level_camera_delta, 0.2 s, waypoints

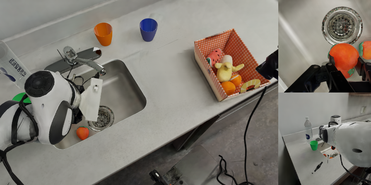R -212 769 312, 5 97 22, -11 22 -97, 39. Camera 769, 0 90 44, 100 0 0

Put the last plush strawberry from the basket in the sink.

R475523519498500499461
